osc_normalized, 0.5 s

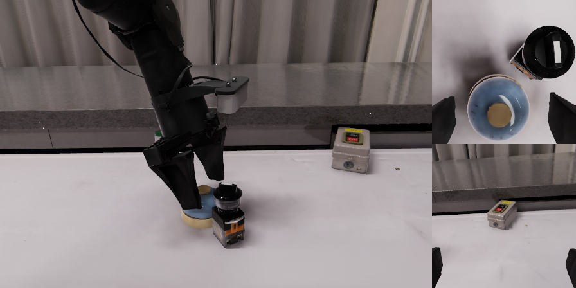R 177 -275 171, 98 4 -17, 2 -100 -9, 100. L 343 19 49, -17 -29 -94, -93 38 5, 77. Camera 3 -4 250, 92 2 -38, 1 -100 -2

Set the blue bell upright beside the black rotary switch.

[0.000, 0.000, 0.000, 0.000, 0.000, 0.000, -1.00, 0.007, 0.000, 0.003, 0.006, -0.002, -0.003, -0.56]
